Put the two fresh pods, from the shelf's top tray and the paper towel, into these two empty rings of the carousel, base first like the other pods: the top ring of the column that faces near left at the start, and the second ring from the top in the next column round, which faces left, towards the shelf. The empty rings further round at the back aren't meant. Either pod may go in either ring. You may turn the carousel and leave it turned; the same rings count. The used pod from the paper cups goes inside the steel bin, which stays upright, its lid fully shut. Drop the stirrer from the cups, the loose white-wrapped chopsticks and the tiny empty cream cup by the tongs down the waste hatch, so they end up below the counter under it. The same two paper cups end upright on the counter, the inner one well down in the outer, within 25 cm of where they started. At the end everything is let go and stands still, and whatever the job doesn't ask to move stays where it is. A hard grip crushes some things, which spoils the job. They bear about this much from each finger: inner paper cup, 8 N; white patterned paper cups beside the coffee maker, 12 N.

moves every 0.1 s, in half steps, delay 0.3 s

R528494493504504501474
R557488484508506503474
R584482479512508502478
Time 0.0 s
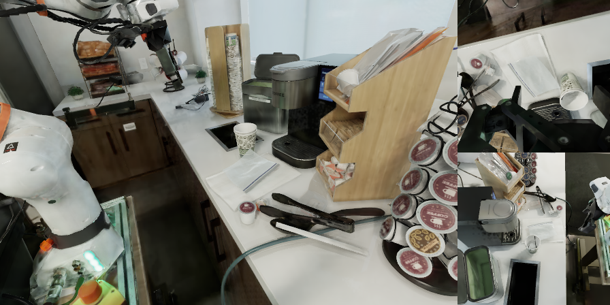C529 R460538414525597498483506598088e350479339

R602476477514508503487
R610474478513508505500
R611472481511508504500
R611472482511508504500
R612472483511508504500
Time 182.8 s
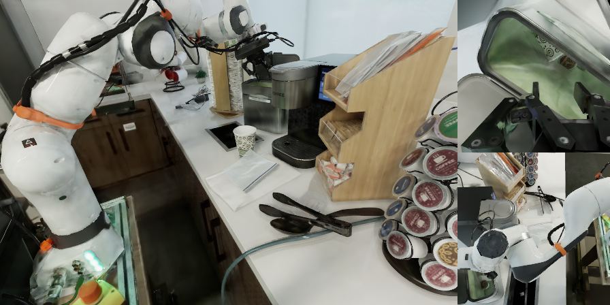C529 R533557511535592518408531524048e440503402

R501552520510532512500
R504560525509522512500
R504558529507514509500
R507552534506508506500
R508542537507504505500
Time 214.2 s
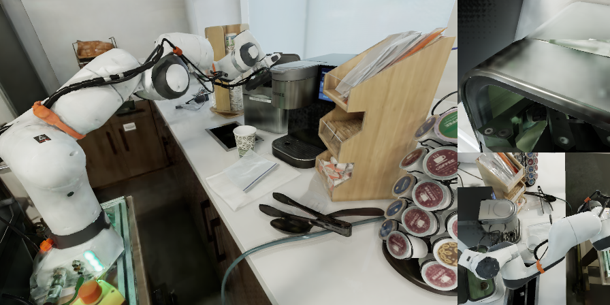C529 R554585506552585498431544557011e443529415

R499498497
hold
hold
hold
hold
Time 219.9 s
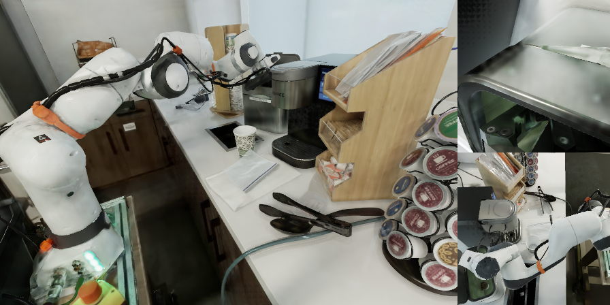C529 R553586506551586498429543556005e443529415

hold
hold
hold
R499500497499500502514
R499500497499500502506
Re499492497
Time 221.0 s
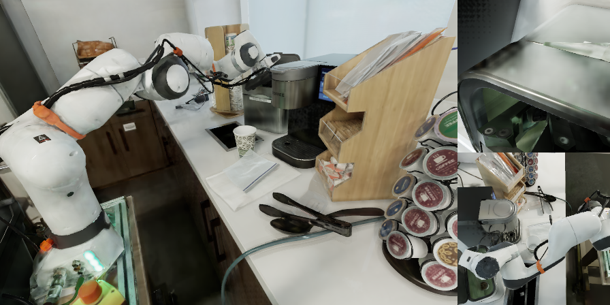C529 R553585506551586498429543556011e443529415

Re498490499
Re498490499
Re498490499
R497500501500498500494e498488499
R497500501500498500494e498488499
hold
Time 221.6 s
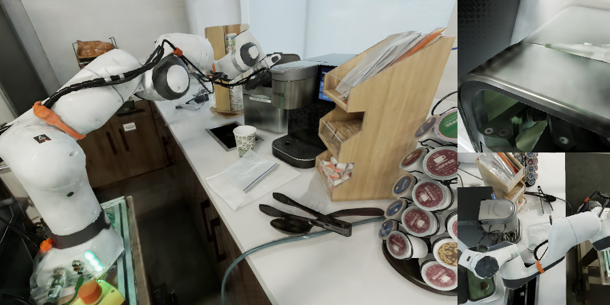C529 R553586506550586498429542557011e443530415

hold
hold
hold
hold
hold
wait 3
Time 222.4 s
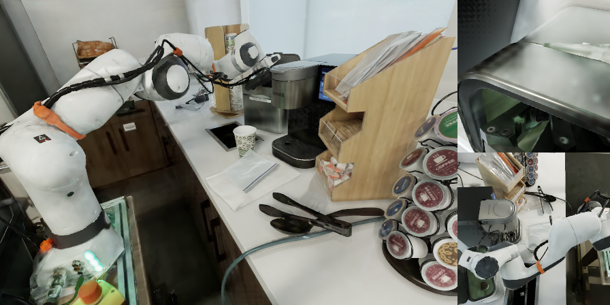C529 R553586506550586498429543556005e443530415

R501496498
R499496497
hold
hold
hold
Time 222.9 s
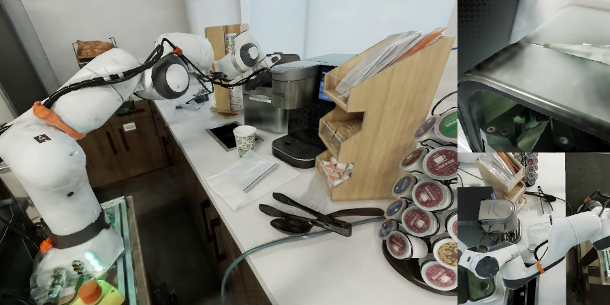C529 R553586506550586499429542556005e443529415

hold
hold
hold
hold
hold
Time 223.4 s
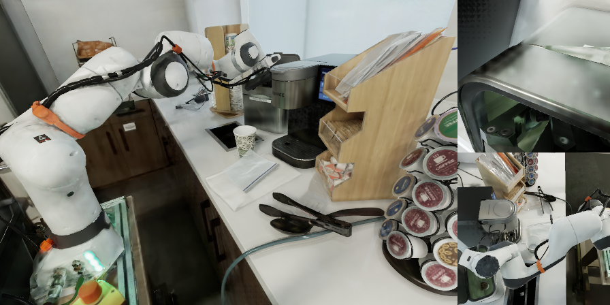C529 R553586506550587499428542556005e443528415

hold
R502500501501502498514
R502500501501502498506
hold
R502500501501502498495
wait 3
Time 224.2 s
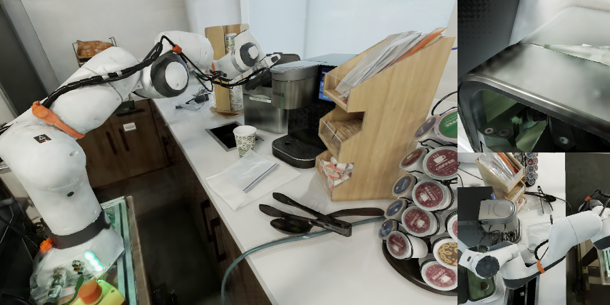C529 R553586506550586499428542556011e443528415

hold
hold
hold
hold
R501500498500500500494
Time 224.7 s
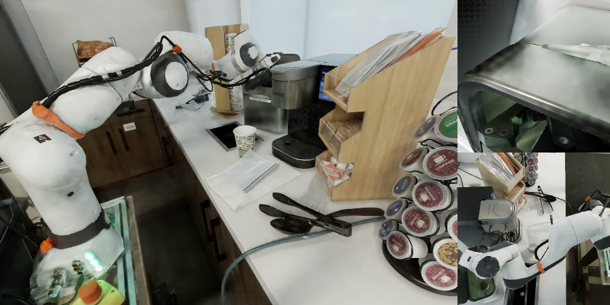C529 R553586506551586499429542556011e443528415

R500500500500500500494
hold
hold
hold
hold
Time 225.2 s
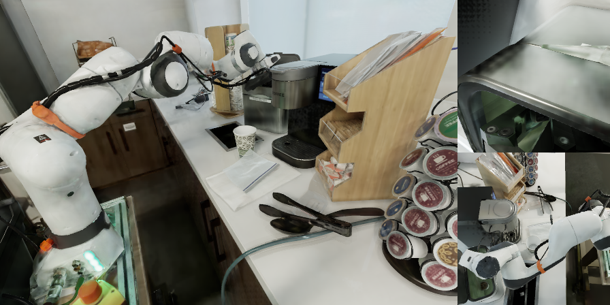C529 R553586506551586499429543556004e443528415

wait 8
R501498498500500500514
R500498500500500500506
hold
R500500500499500502495
hold
hold
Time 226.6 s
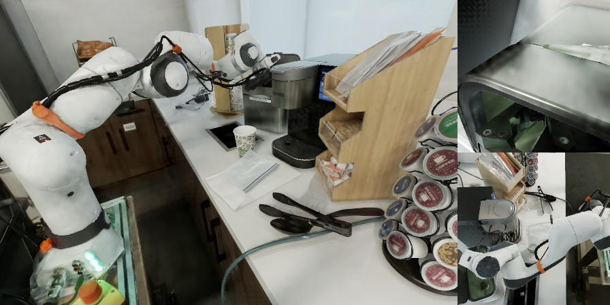C529 R553586506551586499429543556013e443528415

hold
hold
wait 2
R499504502
R501506503500498500494
R501506503500498500494
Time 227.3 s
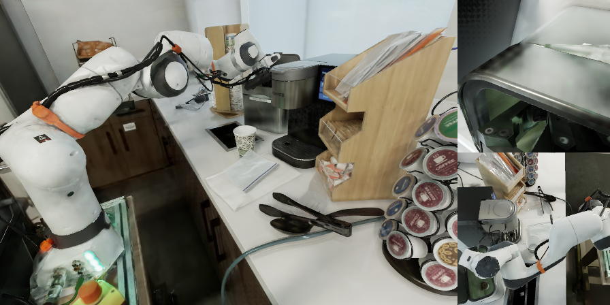C529 R553585505551586498430543557010e443528415

R501504503
hold
hold
hold
hold
